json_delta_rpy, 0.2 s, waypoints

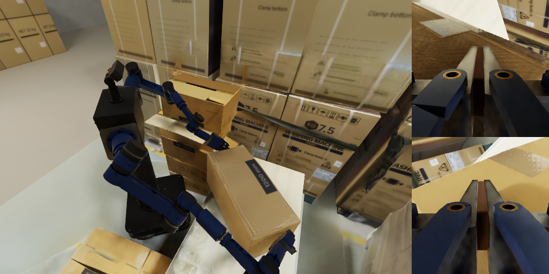R 650 -705 256, 67 41 -62, -65 -8 -76, 0. L 567 -140 255, 77 -12 -63, 64 22 74, 0. Camera 195 -957 1150, 18 73 -66, 97 -24 0

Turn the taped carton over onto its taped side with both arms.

{"right": {"position": {"x": 1.2, "y": -9.5, "z": -0.3}, "rotation": {"roll": -0.5, "pitch": -0.3, "yaw": -0.4}}, "left": {"position": {"x": -4.1, "y": 10.7, "z": -1.2}, "rotation": {"roll": 1.4, "pitch": -0.3, "yaw": 1.6}}}
